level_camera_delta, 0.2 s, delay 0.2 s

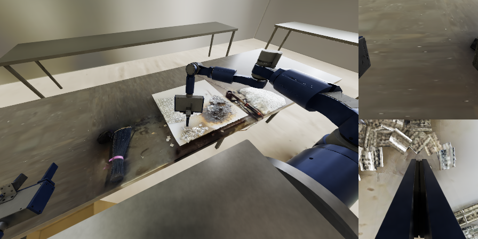R 51 546 427, -2 94 -34, -100 0 7, 0. L -529 459 124, -40 36 85, 91 1 42, 86. Base. Head -25 50. Camera 594, 0 76 64, 100 0 0

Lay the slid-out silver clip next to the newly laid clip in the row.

R498475505523484501580 L500500500500500500500 B500500500
